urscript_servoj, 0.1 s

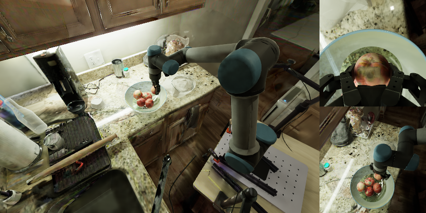R joints -189 -65 92 -116 -90 114, 637 34 130, -1 0 -100, -84 54 1, 57. Camera 153 578 832, 41 -49 -77, -77 -64 0
servoj([-3.3001, -1.1372, 1.6079, -2.0240, -1.5715, 1.9845])
rq_move(83)

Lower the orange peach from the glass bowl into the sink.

servoj([-3.3001, -1.1492, 1.5993, -2.0129, -1.5716, 1.9857])
